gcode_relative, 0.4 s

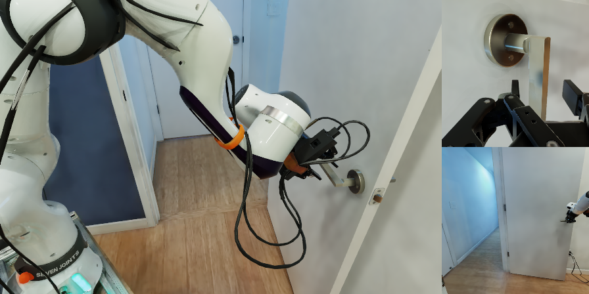R 617 -337 947, 56 -47 -69, -52 45 -73, 52. Camera 24 -531 1411, 58 60 -56, 70 -71 -3

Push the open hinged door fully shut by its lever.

G91 G1 X6.6 Y-5.7 Z-8.6 A-0.1 B0.2 C0.2 S40.3
